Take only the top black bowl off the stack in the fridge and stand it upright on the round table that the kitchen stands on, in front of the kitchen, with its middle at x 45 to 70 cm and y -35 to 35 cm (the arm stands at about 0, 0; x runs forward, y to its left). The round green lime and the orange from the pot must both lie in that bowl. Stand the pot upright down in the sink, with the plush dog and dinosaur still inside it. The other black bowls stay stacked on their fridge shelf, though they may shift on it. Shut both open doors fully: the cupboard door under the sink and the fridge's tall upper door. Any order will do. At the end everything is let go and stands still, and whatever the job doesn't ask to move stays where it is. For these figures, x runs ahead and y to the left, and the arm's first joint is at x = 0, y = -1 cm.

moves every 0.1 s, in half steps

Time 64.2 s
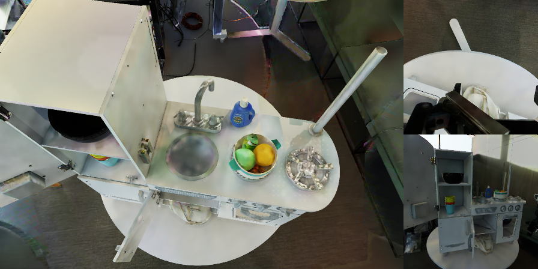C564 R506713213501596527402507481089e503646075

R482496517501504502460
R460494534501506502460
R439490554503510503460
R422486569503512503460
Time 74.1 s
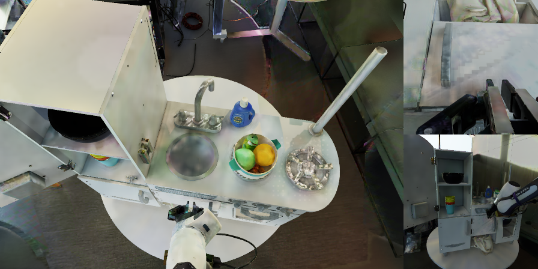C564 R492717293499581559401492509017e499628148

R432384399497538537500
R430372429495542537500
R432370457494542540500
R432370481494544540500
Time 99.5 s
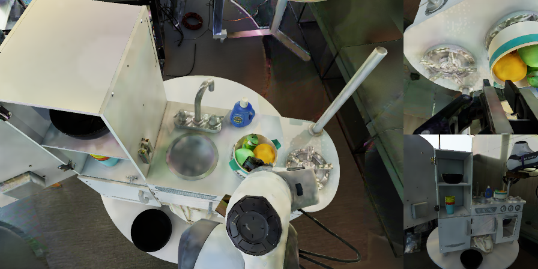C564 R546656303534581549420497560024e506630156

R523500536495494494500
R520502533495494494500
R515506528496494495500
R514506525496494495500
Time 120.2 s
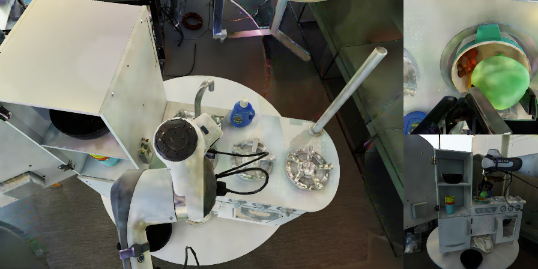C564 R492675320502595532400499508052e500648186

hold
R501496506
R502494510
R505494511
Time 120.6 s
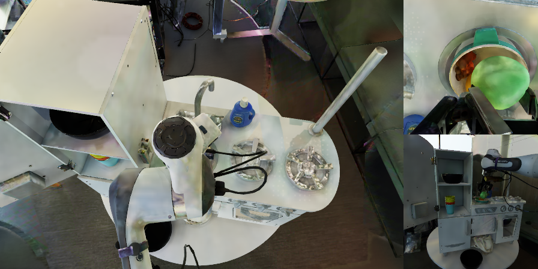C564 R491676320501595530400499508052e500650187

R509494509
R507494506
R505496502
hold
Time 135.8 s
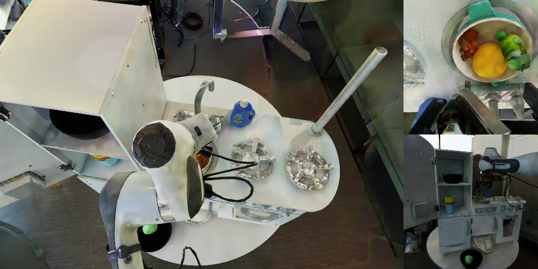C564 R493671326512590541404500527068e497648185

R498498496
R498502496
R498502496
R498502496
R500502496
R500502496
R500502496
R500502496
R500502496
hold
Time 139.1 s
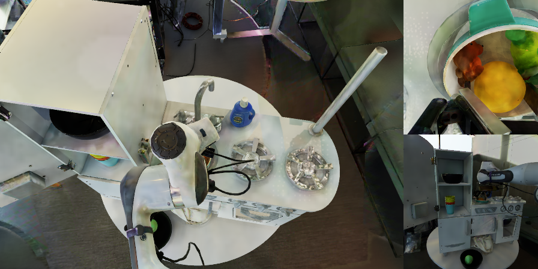C564 R495692332512593536404501527068e498654191

R497524512
R497512508
R496504506
R496502506499502503460
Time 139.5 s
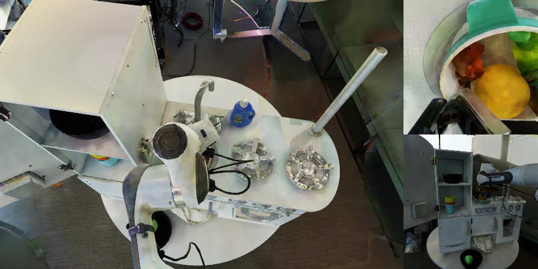C564 R495694333512593536404501527067e499654191

R496504506499502503460
R496502506499502503460
R496502506499502503460
R495502504499502503460
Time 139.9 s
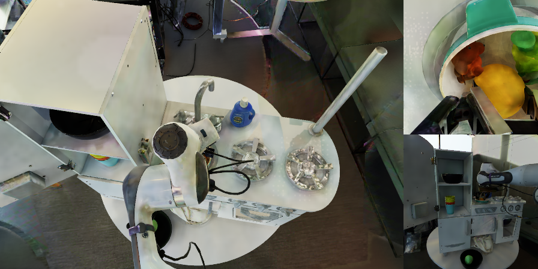C564 R495694333511593536404501528049e499655192

R497502503499502503460
R496502502498500501460
hold
hold
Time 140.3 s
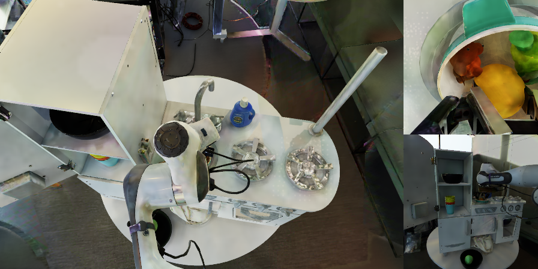C564 R495694334511593536404500529049e499656193

hold
hold
R499484494
R499468489502500499490
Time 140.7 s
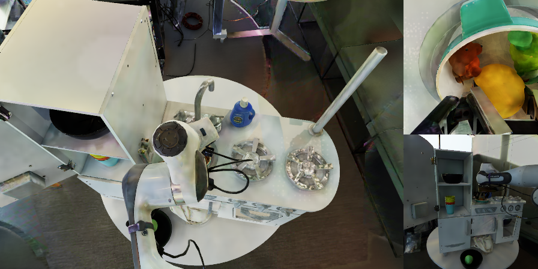C564 R494694334511593536404500529049e498656193

R498448486
R498434481504500498490
R497424475505500497490e496472478
R498420472
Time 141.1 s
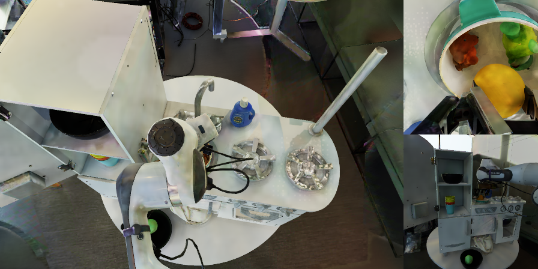C564 R493686333511592538404499529049e497656192

R500424471503500497490
R503430472503500497490
R503454479
R506474484
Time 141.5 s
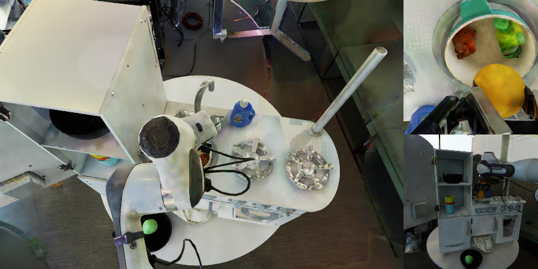C564 R492676330511591540404499529049e497654191

R508490488
R508496490
R508496490
R508496490
R508496490
R507496490
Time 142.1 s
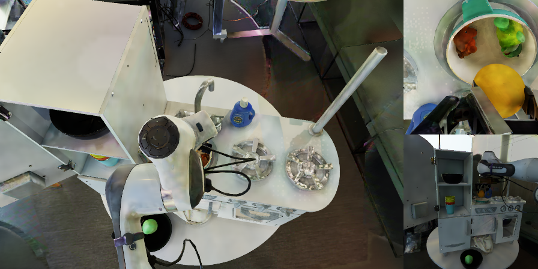C564 R493676330511591540404499529049e497653191

R507498490
R506500493
R505500496
R504500498
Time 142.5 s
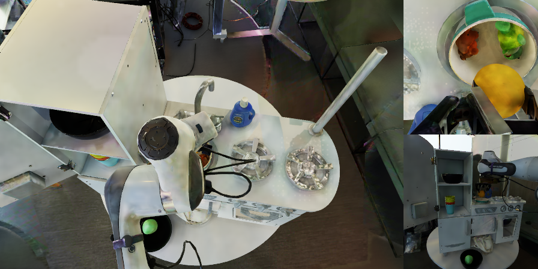C564 R493675329512591539404500529049e497652189

R503500503
R503500503
R503500505
R502500504
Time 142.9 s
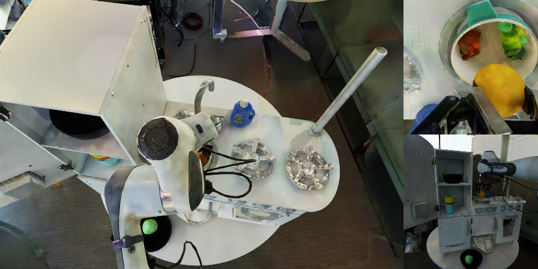C564 R493676328512591539404501529049e497652189

R500500504
R500500504
R497500503
R497500503
R497500503
R497500503
R497500503
R498500505
R500500504
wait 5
R488500479500496500490
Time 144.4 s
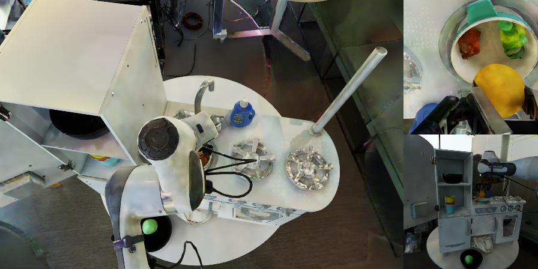C564 R493675329512591539404500528049e497651189

R480498456500492500490
R470496426497490499490
R467492399496488500490
R464490380494488501490
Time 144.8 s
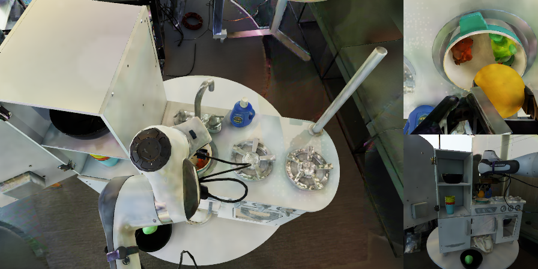C564 R488675324511591541403501524049e497645182

R465492371494486501490
R466496368495486503490
R467500370495486503490
R479504397495490504490
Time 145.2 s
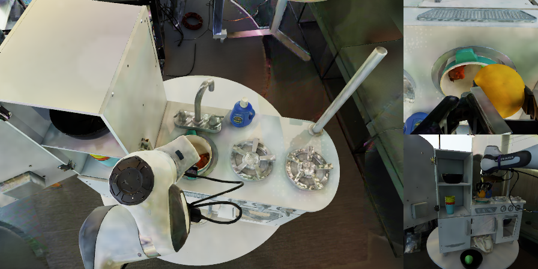C564 R483673311509591540402502517049e497636169

R478508400495490504490
R476510401495490504490
R469512395496488506490
R476508414496490506490
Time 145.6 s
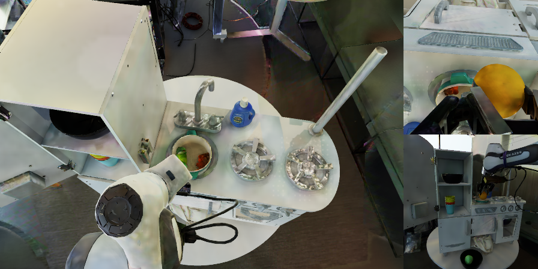C564 R478674298507592538401503511049e497630156

R473518413496490506490
R471530414496488506490
R465542410496486506490
R474532428498490505490
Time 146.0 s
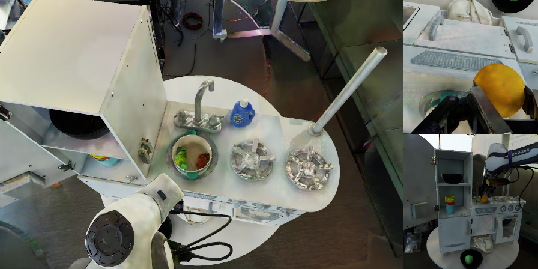C564 R473678288505593537400504504049e496628147

R475544437498490505490
R474556444499490507490
R469572446497488508490
R476558458499492507490
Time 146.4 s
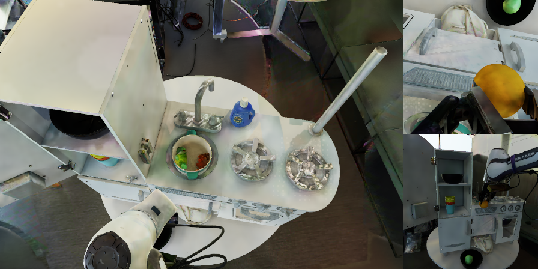C564 R470686282503593537400504499049e496627142

R478562466499492507490
R478566472499492507490
R478576475499490507490
R481558478499494507490
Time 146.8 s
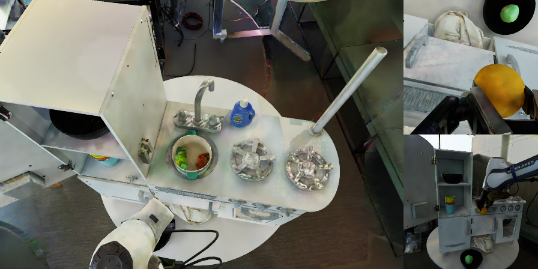C564 R467698279502593536400504494049e495627140

R480562481497494508490
R477566484497494508490
R474578486497492508490
R478562490499494507490
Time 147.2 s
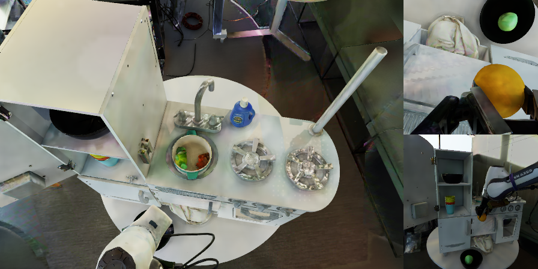C564 R464709277500594535401504490049e495627141

R477568493497494508490
R476570496497494508490
R473582495496492506490
R479564497498494505490
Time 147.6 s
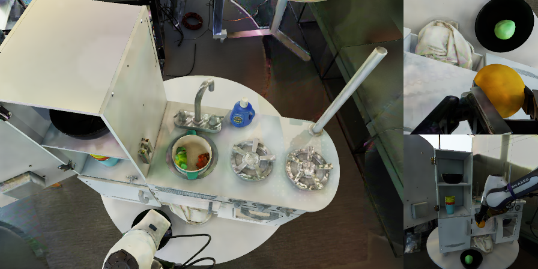C564 R462719276498594534401503486049e495627143

R477568497498494505490
R479570498498494505490
R477582497498492505490
R482564499498494505490
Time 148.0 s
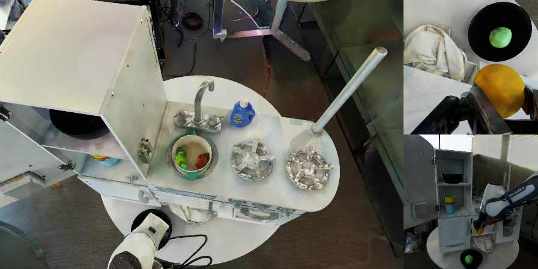C564 R459732274496594533402502481049e495628148

R482568499497494503490
R481572502499494503490
R478582501499492503490
R483566501
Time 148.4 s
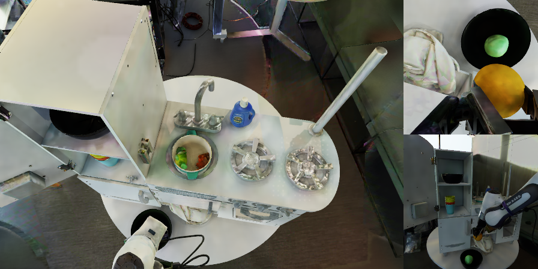C564 R456743273493595532403501477049e494630153

R483570501498494501490
R484574503498494501490
R481584502498494501490
R486566504
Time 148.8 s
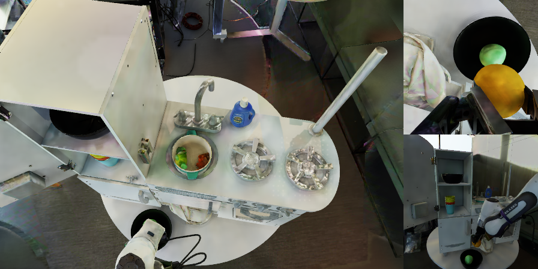C564 R453754272492595531404501472049e494632160

R485572505499498503490
R485574505499498503490
R482586504499496503490
R489568505
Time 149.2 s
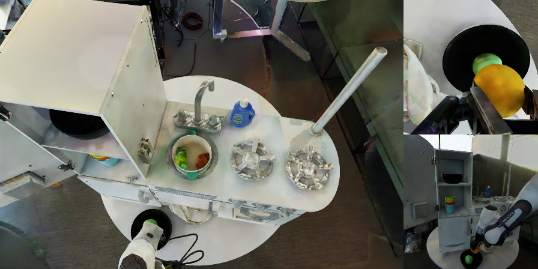C564 R451763271490595530406501467049e493635166

R490574507
R492578510500502500490
R492564512
R493566514
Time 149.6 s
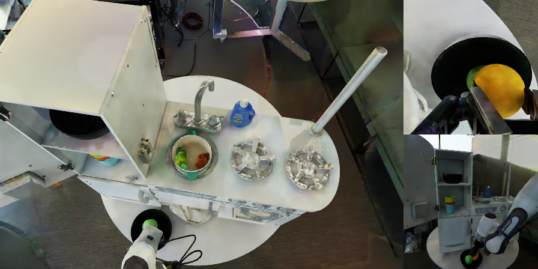C564 R448776269489595529407500464049e492640174

R496564520
R499546522500506500490
R501546526500508500490
R504544527500508500490
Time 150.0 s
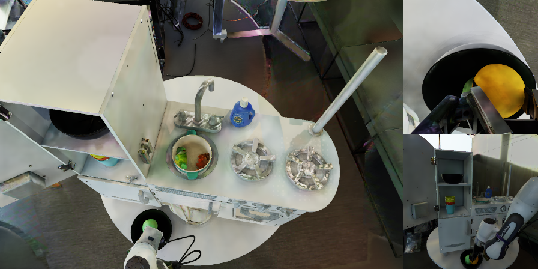C564 R448783269489595528407500463049e490643179

R504542527502508499490
R503536525502508499490
R502532523502508499490
R502526523502508499490
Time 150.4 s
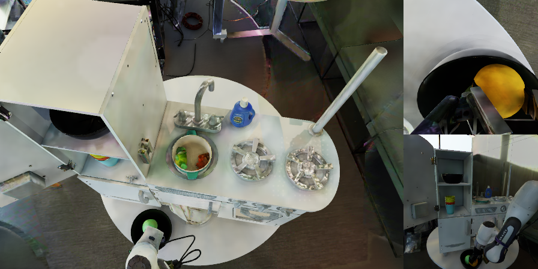C564 R447788269488595528407500463048e488646182

R504524522502508499490
R506522523502508499490
R506522523502508499490
R506522523502508499490
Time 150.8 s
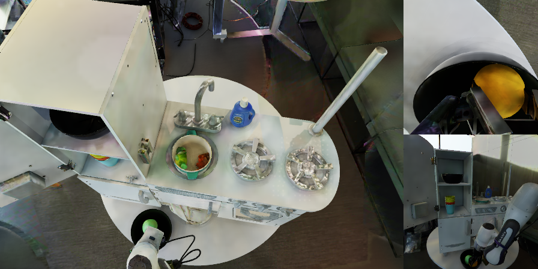C564 R447791270488595528407500462048e488648184

R506520522502508499490
R506514522502508499490
R505508520502508499490
R505504520502510499520
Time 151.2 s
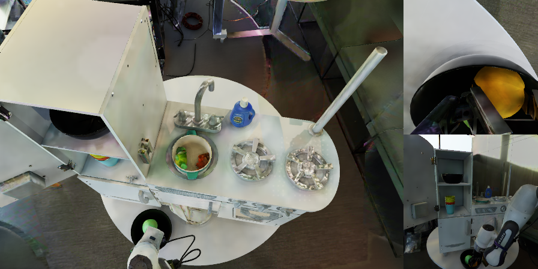C564 R447793270488595528407500462048e487649185

R507502519502510499520
R507502519502508499520
R506502517500506500513
R503504512
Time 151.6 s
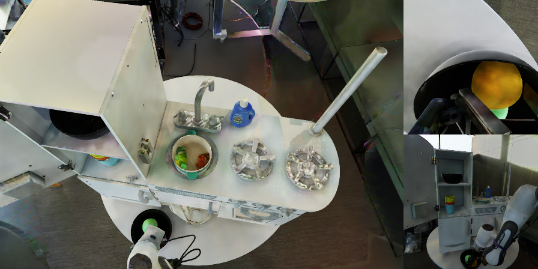C564 R447793272489595529406500465068e486650186

R503504505
R503502501
hold
R503498497
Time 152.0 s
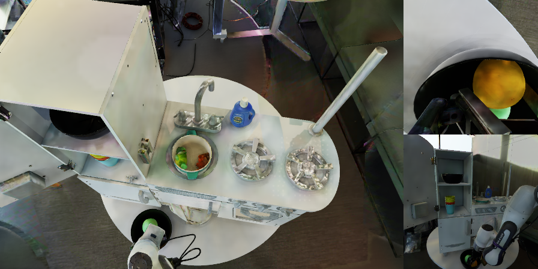C564 R447794273489595529406500466068e486651186

R503498497
R503498497
R503498497
R503498497
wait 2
R499496498
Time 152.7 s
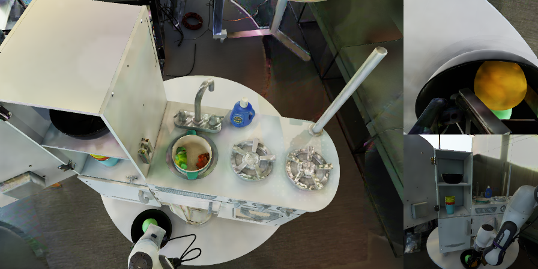C564 R448794273489595529406500466068e486651186

R499496498
hold
hold
hold
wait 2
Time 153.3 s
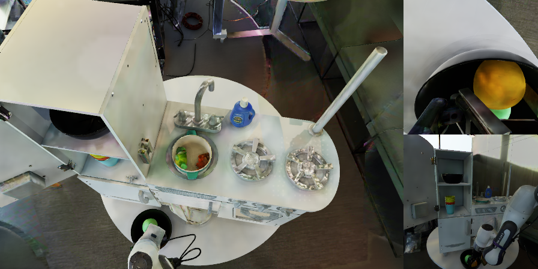C564 R448794273489595529406500466068e486650186

hold
hold
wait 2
R501474497
R502448495
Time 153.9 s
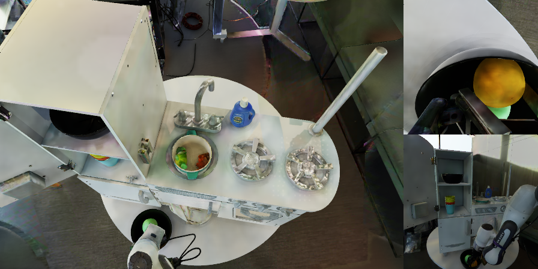C564 R448792273489595529406500466068e487649185

R501402493
R499368489502498499500
R477352484507488492460
R456350481512476488460
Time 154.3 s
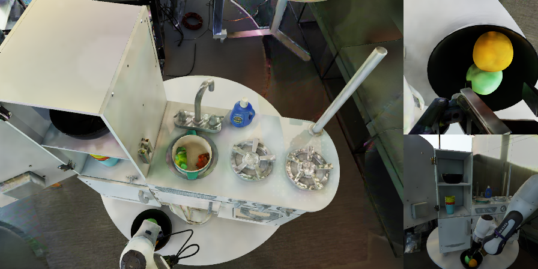C564 R446775274490595531407502463061e490642177

R430372477515466484460
R415392478518460481460
R409410485519458480460
R405418491521456479464
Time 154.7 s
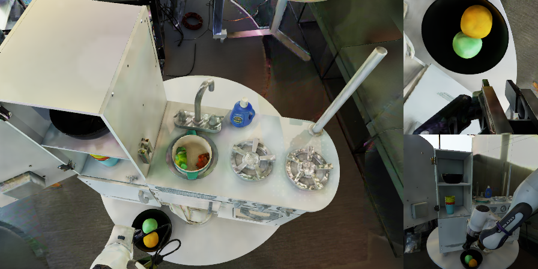C564 R433757271492592538417515446022e488635165

R405418500521456479474
R403416505521456479484
R401414510521456479493
R399414511521454479500
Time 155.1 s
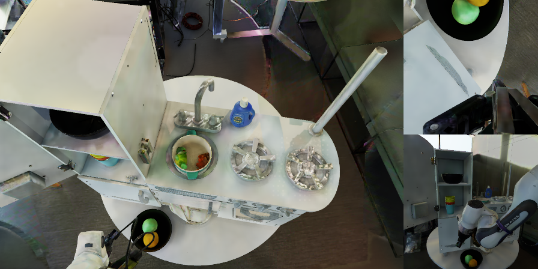C564 R421746270492589545432528432000e486633161

R397414510521454479500
R397414510521454479500
R397414510523454478500
R395414511523454478500
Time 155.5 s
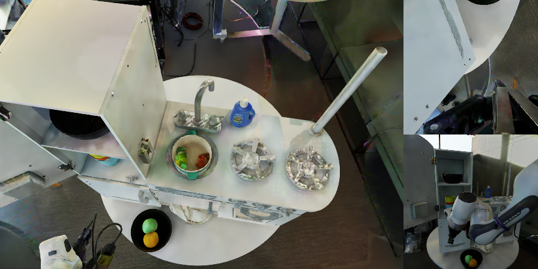C564 R405731271490584554456545422000e484632158

R394416509521454479500
R392416510521454479500
R390416511521454479500
R389418512522454481500
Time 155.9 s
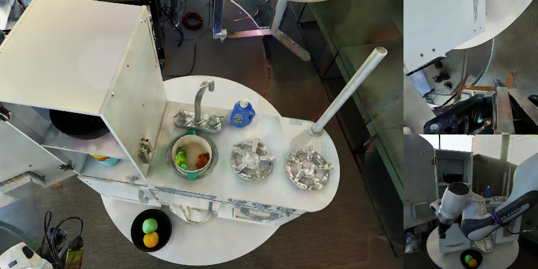C564 R391717270486579560480557420000e482632156

R387420513522454481500
R383424514519454480500
R380428516519452480500
R377430519519452480500
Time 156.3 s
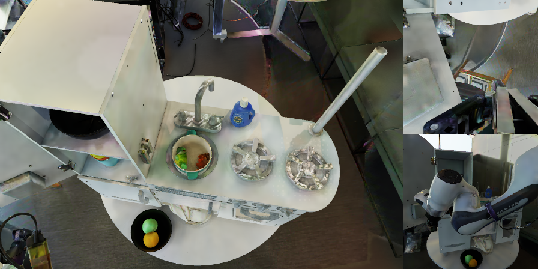C564 R377702270480573565506567426000e480633157

R381438533518456483500
R384446545517460484500
R401468563510472489500
R418488571506482495500
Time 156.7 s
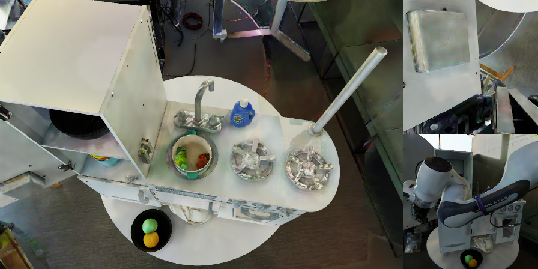C564 R365692273474570567524572435000e476636161

R432502571502488499500
R444510559500492500500
R450512549
R455512541
